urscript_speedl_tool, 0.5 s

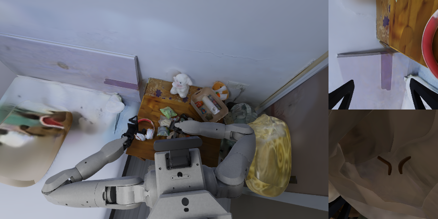R 95 1350 386, 7 98 19, -93 0 37, 88. L -229 1193 404, 22 43 88, -9 90 -42, 79. Camera 1375, -1 92 38, 100 2 0

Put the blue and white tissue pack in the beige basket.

speedl(in_tool([0.002, 0.000, 0.001, 0.00, 0.00, 0.00]), a=5) # right
rq_move(19) # right
speedl(in_tool([0.000, 0.000, 0.000, 0.00, 0.00, 0.00]), a=5) # left
rq_move(12) # left
